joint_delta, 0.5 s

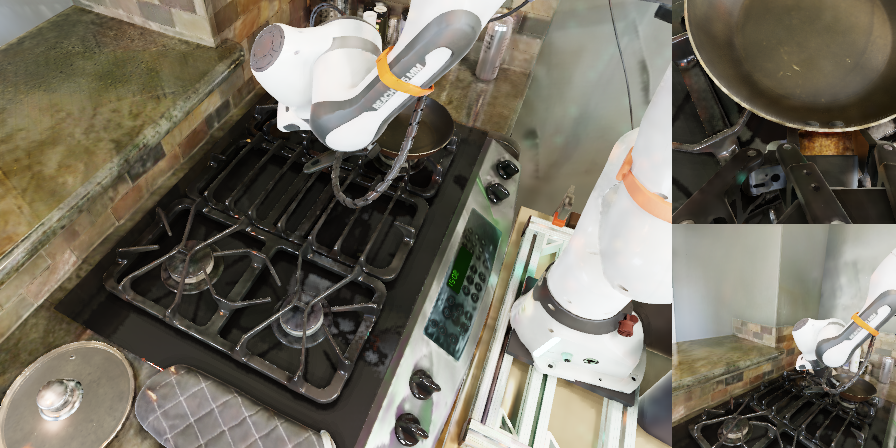R joints 3 5 -7 -133 -36 119 -44, 435 -142 82, -26 -51 -82, -89 45 0, 41. Camera 189 482 685, 28 -55 -79, -89 -45 0

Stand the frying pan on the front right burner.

R501499501501501498502540
